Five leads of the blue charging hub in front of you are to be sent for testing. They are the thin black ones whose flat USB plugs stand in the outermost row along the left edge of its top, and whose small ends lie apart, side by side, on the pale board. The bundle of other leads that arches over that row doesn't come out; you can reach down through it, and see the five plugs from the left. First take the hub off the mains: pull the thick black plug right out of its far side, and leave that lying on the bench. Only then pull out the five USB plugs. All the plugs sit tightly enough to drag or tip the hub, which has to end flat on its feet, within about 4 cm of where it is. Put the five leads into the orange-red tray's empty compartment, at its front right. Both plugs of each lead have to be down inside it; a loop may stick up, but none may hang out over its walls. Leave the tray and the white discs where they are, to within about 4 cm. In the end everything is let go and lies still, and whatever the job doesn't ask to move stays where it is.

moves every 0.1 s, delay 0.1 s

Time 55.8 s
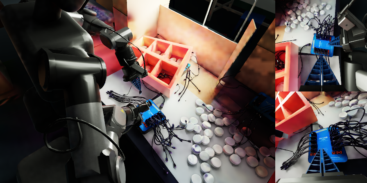C553 R507702366546571554549530418004e476620271 L506673388539584462429501430002e433618460

R497491495 L526440523498484495499e507479508
R499495498 L528443526498482495499
R500498499 L530443527498481494499
L531446530498481494499
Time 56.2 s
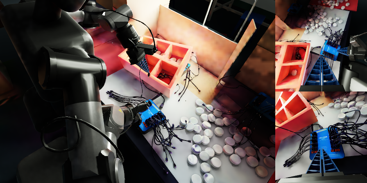C553 R506699364546571554549530418004e475617269 L516649398553580471450502414002e437609463

L533448532498480494499e511461506
L536456535498480495499e510460505
L538463537499482495499
L539479538499486496499
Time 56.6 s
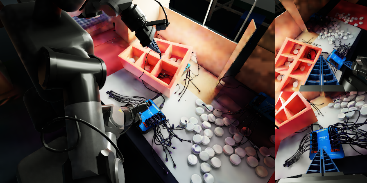C553 R506699364546571554549530418004e475617269 L532627414566574488480502402002e441596464

L540489539499489497499
L540504540498489498499e508493494
L540512539498488497499e509498492
L530529532500492499499
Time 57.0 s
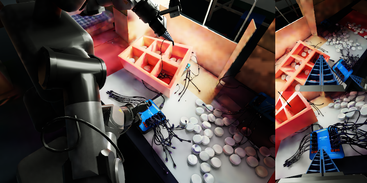C553 R506699364546571554550530418004e475617269 L549627430571570497497500400002e444594462

L523539523
L516550515
L512554510
L512557503
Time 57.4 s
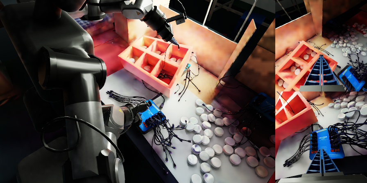C553 R506699364546571554549530418004e475617269 L556641437572570499498500400002e446599458

L514556502
L501556500
L486557501
L481558501e483534496
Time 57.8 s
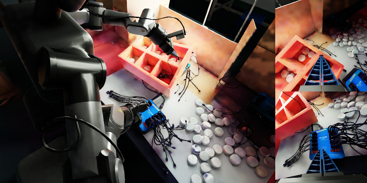C553 R506699364546571554549530418004e475617269 L558666438571570499499500400002e446610453

L481556500e484533493
L486551498
L490548500
L493539499
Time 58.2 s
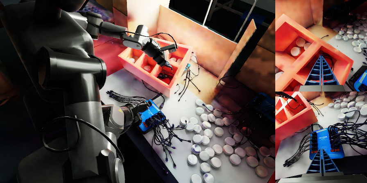C553 R506699364546571554549530418004e475617269 L554684438571570499499500400002e441620451

L493532500
L496521500
L497514500
L498507499
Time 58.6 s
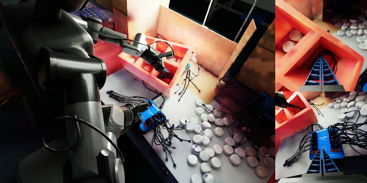C553 R506699364546571554549530418004e475617269 L552694438571570499499500400002e441624447

L498504499
L499502500
hold
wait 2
L500500500500500500529
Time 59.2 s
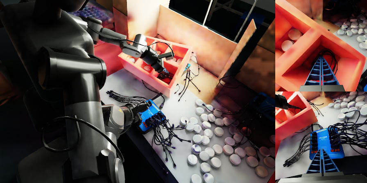C553 R506699364546571554549530418004e475617269 L551696438571570499499500400002e441624447

L500499500500500500529
L497490500500500500520
L495481500
L491462501
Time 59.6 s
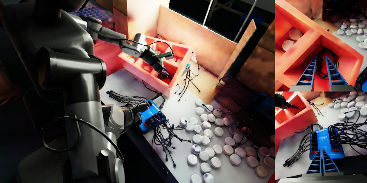C553 R506699364546571554549530418004e475617269 L550693437571571499499500400029e439623449

L486448501
L481448501
L477456500
L477469501
